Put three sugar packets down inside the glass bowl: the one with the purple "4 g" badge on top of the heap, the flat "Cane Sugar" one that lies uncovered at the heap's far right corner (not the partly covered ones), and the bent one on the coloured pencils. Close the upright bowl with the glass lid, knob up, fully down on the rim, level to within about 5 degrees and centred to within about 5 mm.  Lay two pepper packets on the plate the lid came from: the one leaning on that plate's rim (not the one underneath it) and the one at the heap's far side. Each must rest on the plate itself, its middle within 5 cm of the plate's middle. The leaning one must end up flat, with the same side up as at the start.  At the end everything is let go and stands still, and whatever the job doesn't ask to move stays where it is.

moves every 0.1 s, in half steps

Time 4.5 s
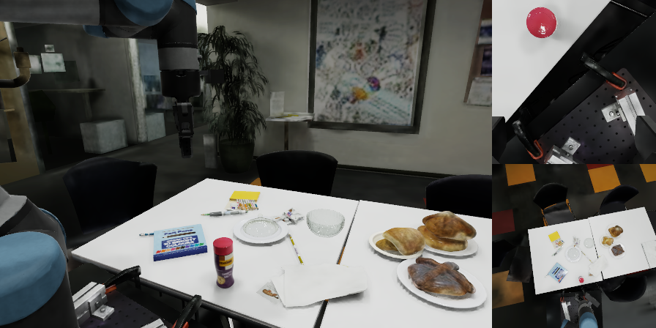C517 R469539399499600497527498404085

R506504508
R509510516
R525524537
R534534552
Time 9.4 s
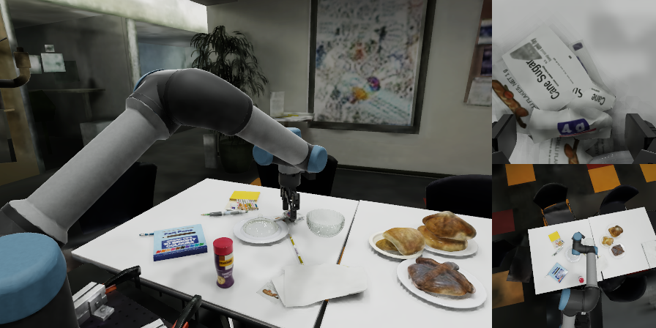C517 R534624501500600499524499403072

hold
R500500500500502500487
R500500500500502500487
R500500500500502500474
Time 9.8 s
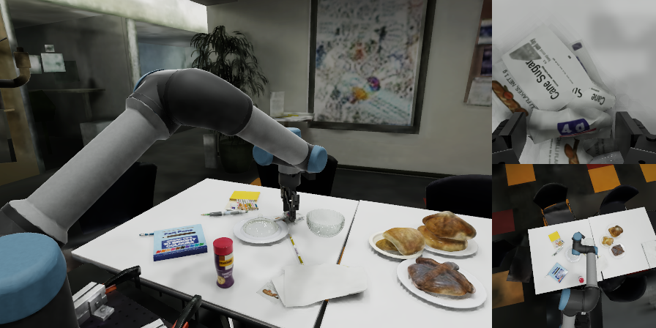C517 R534624501500600499523499403059

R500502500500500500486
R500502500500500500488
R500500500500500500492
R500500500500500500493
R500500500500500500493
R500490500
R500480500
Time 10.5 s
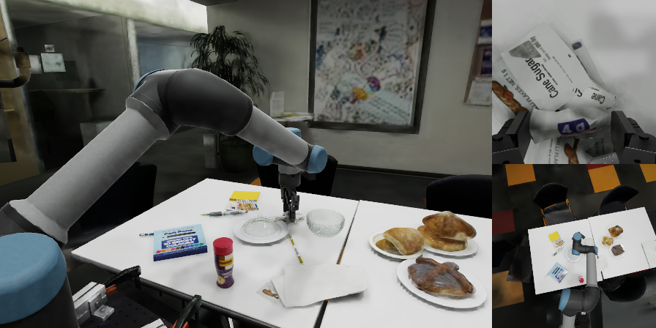C517 R534624500500600499523499403053

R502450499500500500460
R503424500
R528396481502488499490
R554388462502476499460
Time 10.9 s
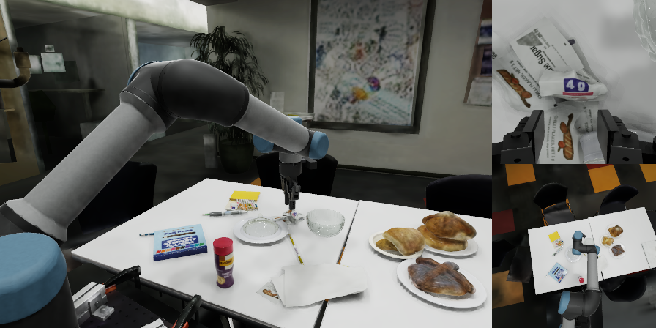C517 R536611498500600499527499404029

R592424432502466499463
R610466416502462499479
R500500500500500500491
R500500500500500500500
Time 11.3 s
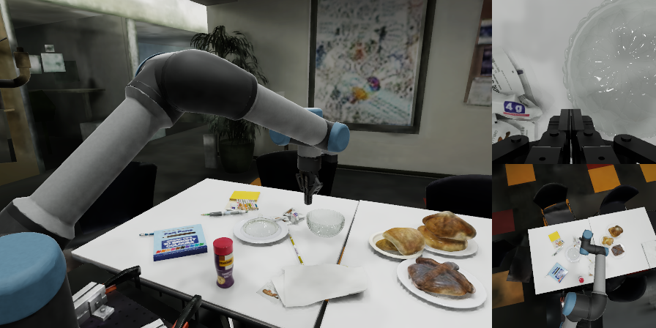C517 R545606491499600499539499408001

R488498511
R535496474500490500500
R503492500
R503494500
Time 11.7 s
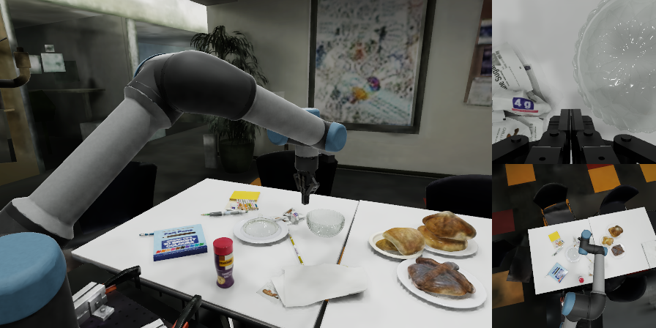C517 R546607490499600499540499409001

R503494500
R503494500
R502496499
R502496499
R499498506502502499540
R494500512502504499540
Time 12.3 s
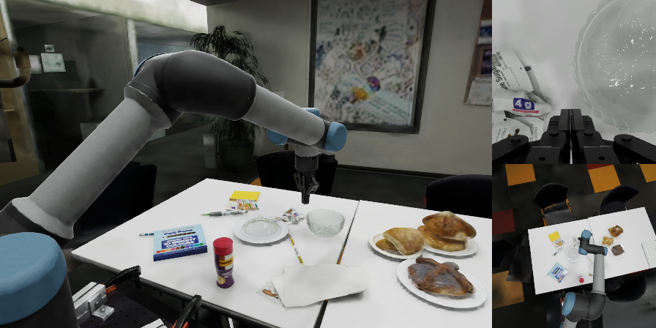C517 R546606490499600499540499408001

R482508526502518499540
R473516537502532499540
R469528543502540499540
R471534541502540499532
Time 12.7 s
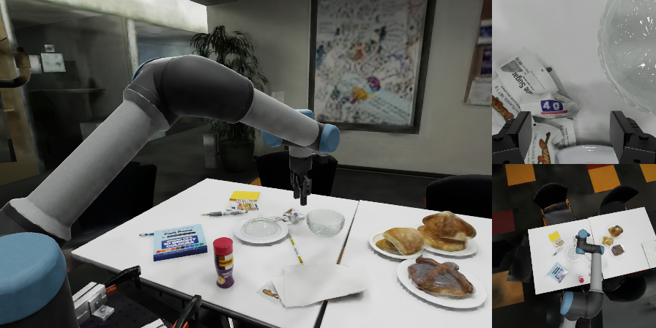C517 R542609497500600500522500402059

R479530528500528500519
R485524521500516500507
R492514509
R494510505
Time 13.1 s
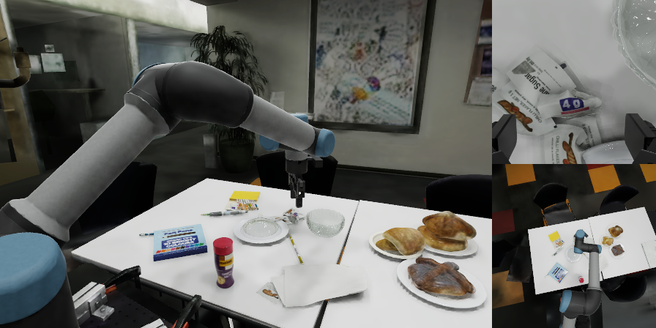C517 R540612500501600500512500401072

R498506501
R498504501
R498504501
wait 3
R497510500
R497516500
R497536500
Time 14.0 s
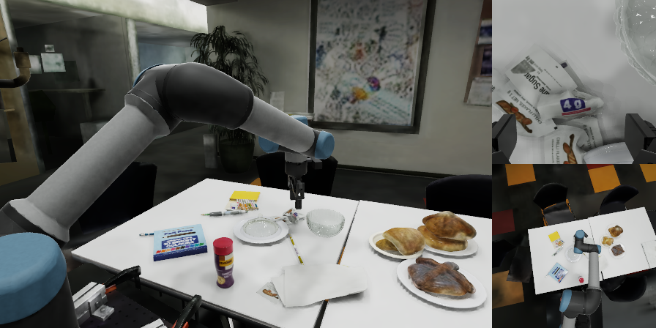C517 R539614500501600500512500401072

R499550498497498500500
R499554498
R499546498
R500530500
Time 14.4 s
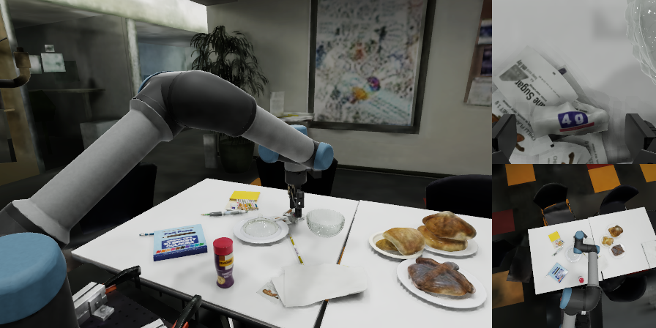C517 R539622500501600499512499401072

R500522500
R498510501
R498506501
hold
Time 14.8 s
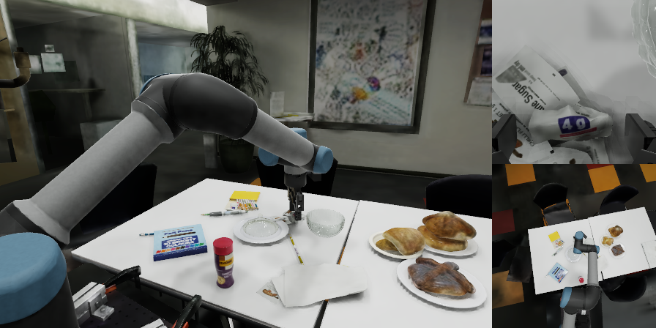C517 R539624500501600499513499401072

hold
R502500499500500500487
R500500500500500500487
R500502500500500500474
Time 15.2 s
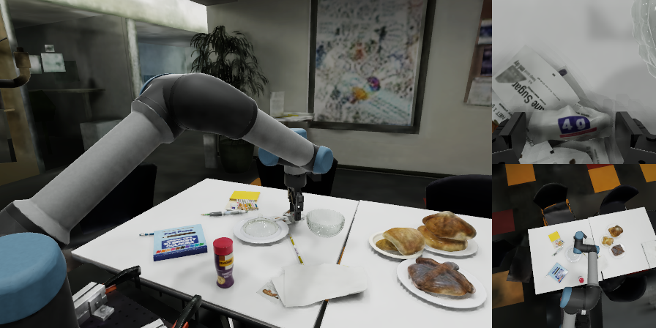C517 R539624500501600499513499401059

R502502499500500500486
R502500499500500500488
R502500499500500500492
R500500500500500500493
R500500500500500500493
R500490500
R500482500
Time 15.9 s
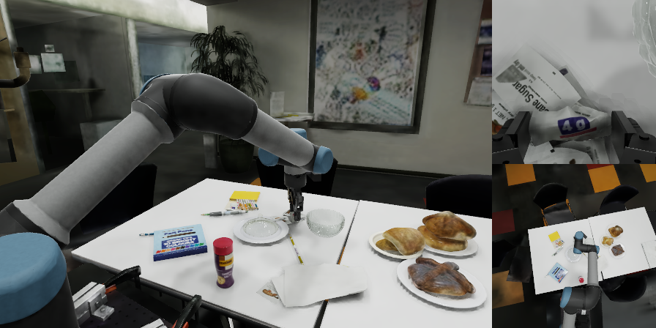C517 R539624500501600499513499401053

R502454499
R502430499
R518400484502488499490
R535386469503476500490
